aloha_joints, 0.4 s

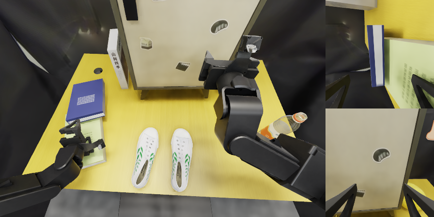R joints -21 25 58 -124 13 -63 54, 524 -134 392, 100 -5 -7, -5 -100 -1, 76. L joints 13 -56 -83 88 -29 42 -47, 433 347 92, 91 14 -38, -37 -9 -92, 99. Torso joints 12. Base. Camera 217 25 651, 50 -1 -87, 0 -100 1
[0.220, -0.971, -1.448, 1.539, -0.511, 0.727, -0.827, 0.99, -0.372, 0.430, 1.020, -2.157, 0.234, -1.106, 0.943, 0.76, 0.012, 0.000, 0.000, 0.000]

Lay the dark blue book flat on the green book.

[0.253, -0.954, -1.435, 1.501, -0.480, 0.717, -0.796, 0.99, -0.372, 0.430, 1.020, -2.157, 0.234, -1.106, 0.943, 0.76, 0.012, 0.000, 0.000, 0.000]
